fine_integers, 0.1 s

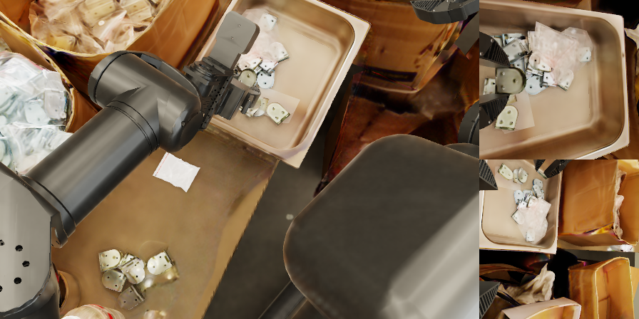R 264 -443 241, 77 30 -57, 37 -93 0, 94. L 389 -186 86, 8 -55 -83, -99 -14 0, 32. Camera 126 112 915, 20 -22 -95, -74 -67 0
26387,-44346,24071,-25949,-4969,-13612,9440,38915,-18636,8646,20306,-17645,6162,3195

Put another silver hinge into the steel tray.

26387,-44346,24071,-25949,-4969,-13612,9440,38821,-18754,5818,20294,-17609,6164,2070
